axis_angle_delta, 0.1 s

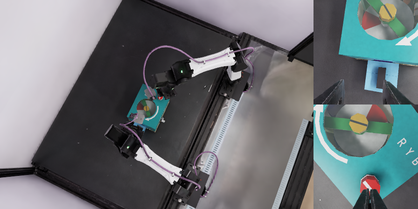R 308 -17 188, 21 28 -94, 80 -60 0, 0. L 356 173 189, 20 -51 -84, -98 -12 -16, 34. Camera 192 275 1369, 9 -20 -98, -90 -43 0

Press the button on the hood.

right position: -0.1 -0.2 2.0; rotation: -0.95 0.31 -0.03 0.5
left position: 0.0 0.0 0.0; rotation: -0.23 0.58 -0.78 0.1; gripper: 3.5
